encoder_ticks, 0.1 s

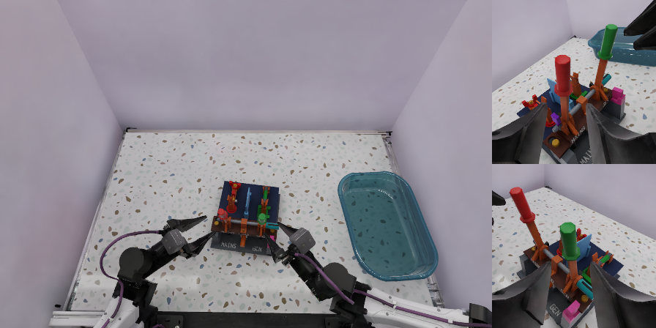R joints 66 50 20 37 28 -11, 209 -51 247, 79 61 9, 60 -79 14, 43. L joints -16 38 9 41 38 3, 226 129 232, 56 -81 16, -79 -58 -17, 44. Camera -94 14 996, 56 1 -83, 1 -100 -1
2794,2621,2272,2470,2363,1921,43,1861,2478,2148,2509,2485,2082,44

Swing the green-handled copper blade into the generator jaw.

2778,2660,2268,2519,2339,1913,44,1827,2514,2159,2553,2415,2085,44
